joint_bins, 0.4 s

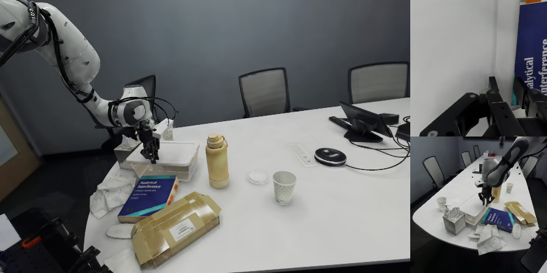R joints 3 43 6 -107 -12 151 -92, 621 111 134, 3 -1 -100, -94 -33 -2, 26. Camera 141 -562 628, 71 54 -46, 56 -82 -11

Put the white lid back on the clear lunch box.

128 129 128 131 128 122 128 0
